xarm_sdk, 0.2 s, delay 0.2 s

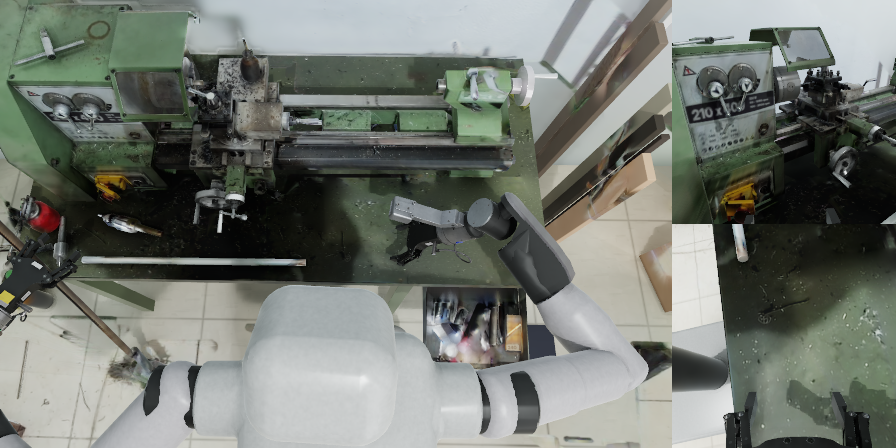R 333 -135 67, 5 57 -82, 97 -21 -9, 70. L 258 540 249, 85 -45 -25, -47 -88 0, 70. Camera 16 -3 1133, 32 1 -95, 2 -100 -1
right.set_servo_cartesian([332.6, -134.7, 67.2, -173.6, -34.4, 74.2])
right.set_gripper_position(850)
left.set_servo_cartesian([257.7, 540.0, 248.6, 180.0, -75.4, -28.0])
left.set_gripper_position(850)

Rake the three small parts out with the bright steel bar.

right.set_servo_cartesian([324.8, 38.9, 55.8, -173.0, -35.0, 79.2])
